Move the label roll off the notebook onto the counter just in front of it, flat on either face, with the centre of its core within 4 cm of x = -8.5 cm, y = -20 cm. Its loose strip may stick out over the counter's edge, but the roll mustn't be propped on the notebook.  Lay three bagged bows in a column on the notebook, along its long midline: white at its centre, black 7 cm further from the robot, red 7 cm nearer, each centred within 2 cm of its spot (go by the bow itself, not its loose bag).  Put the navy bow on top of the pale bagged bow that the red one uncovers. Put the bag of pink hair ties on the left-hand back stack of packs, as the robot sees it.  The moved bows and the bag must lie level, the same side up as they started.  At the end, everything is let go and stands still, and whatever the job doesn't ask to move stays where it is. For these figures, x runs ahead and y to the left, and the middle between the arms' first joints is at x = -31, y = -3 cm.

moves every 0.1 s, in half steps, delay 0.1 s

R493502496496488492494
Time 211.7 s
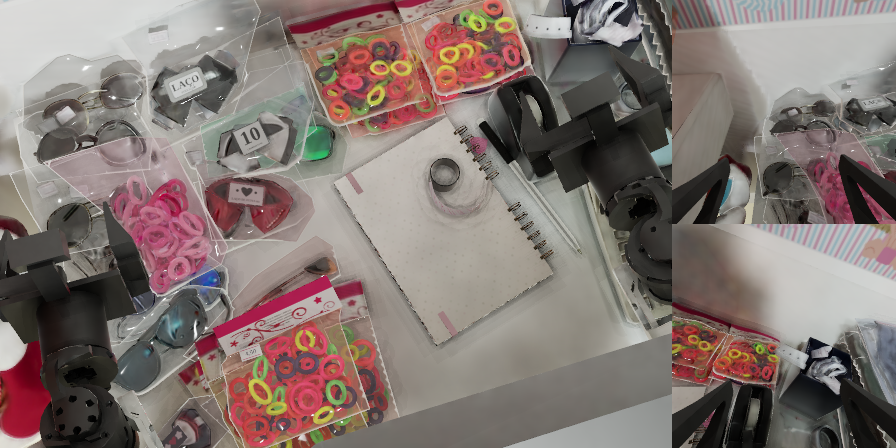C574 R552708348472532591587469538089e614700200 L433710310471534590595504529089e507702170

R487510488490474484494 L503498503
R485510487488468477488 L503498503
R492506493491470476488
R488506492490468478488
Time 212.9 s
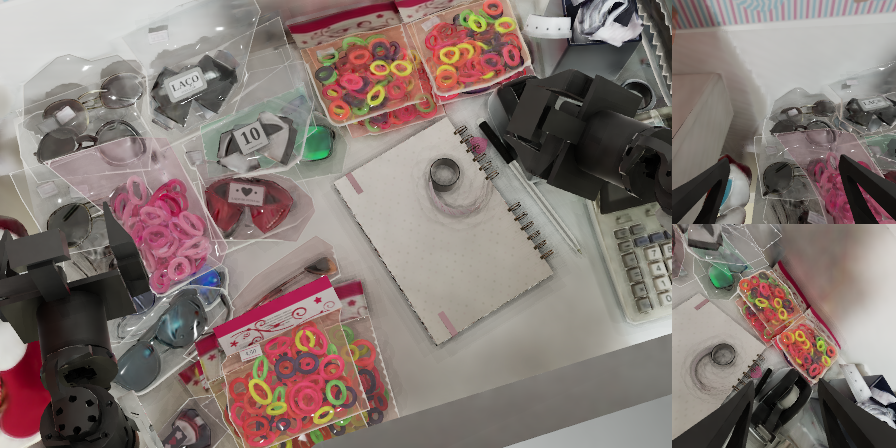C574 R539712338444566550531461587053e648686236 L433710310471534590595504529089e507702170

R494506500491470476500
R497504503493470477500
R493502502492470479500
R494504505492470479500e505474579
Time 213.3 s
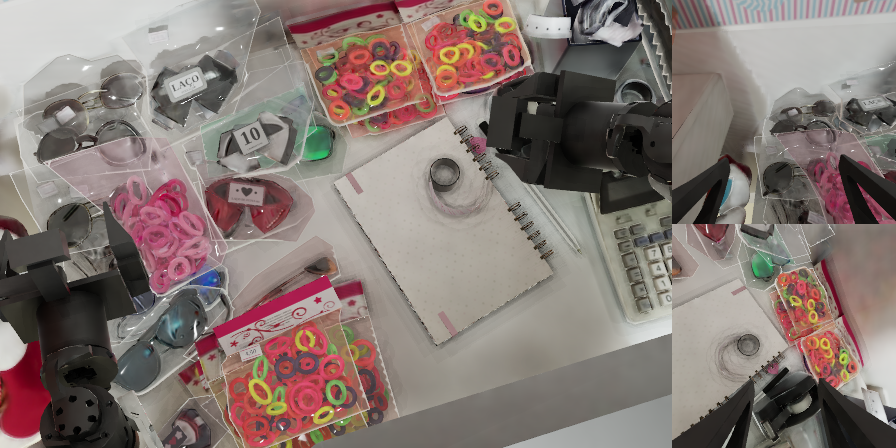C574 R536714334446579528501467595053e653679255 L433710310471534590595504529089e507702170

R492502504492470479500
R491500508493472481500
R489500503491470481500
R490500505492470479500
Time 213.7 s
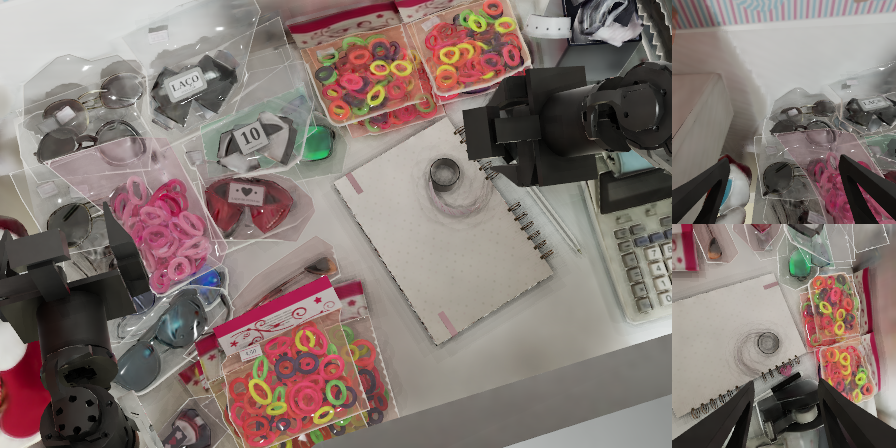C574 R533716331452587511478476594053e651676269 L433710310471534590595504529089e507702170

R491500508492468479500
R490500505490466478500
R492500506491466476500e461494572
R491500508491466476500e456496568
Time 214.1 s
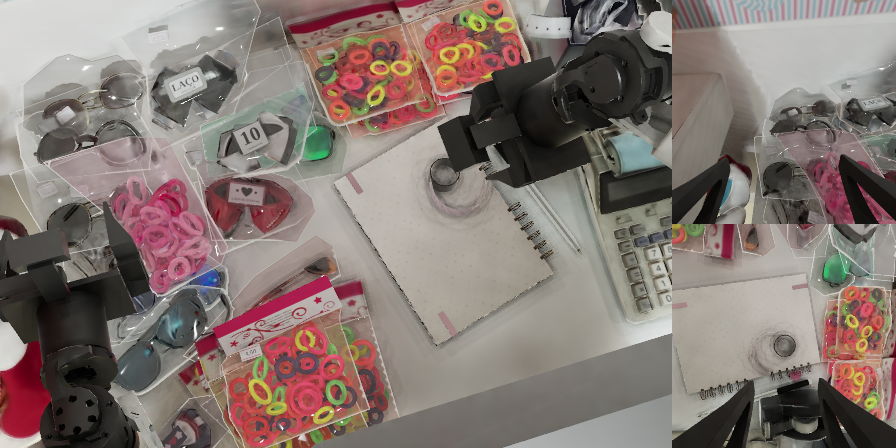C574 R532717330463593497458486590053e647674279 L433710310471534590595504529089e507702170

R487500508490466478500e454496567
R482504505491470482500
R480506504492474485500
R484512503496488492500
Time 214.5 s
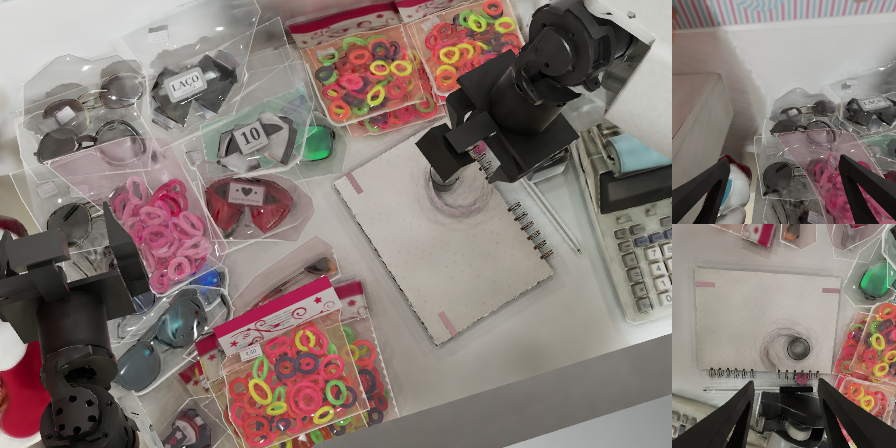C574 R530718328478596484439499579053e641673289 L433710310471534590595504529089e507702170

R489518503e492490520
R498522499e504486514
R506522500
R503510511
